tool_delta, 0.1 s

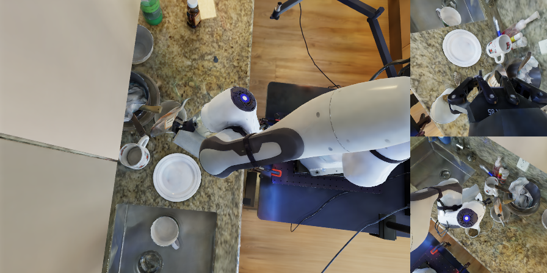R -80 840 131, -50 86 -14, -79 -37 49, 42. Camera 1181, 0 99 16, 100 0 0

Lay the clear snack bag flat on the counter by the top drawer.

R457522473489497510501
